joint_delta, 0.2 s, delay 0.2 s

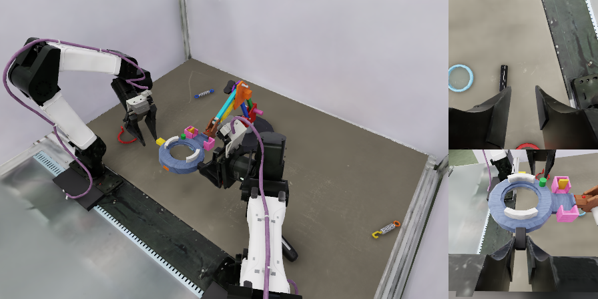R joints 28 43 29 -10 -62 -14, 117 -77 209, -6 98 -19, 99 3 -15, 16. L joints 0 78 49 -78 51 110, 157 193 116, -20 -78 -60, -98 22 4, 38. Camera -230 -399 776, 54 42 -73, 60 -80 -1

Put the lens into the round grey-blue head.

R500500500500500500484 L420539475626443450501
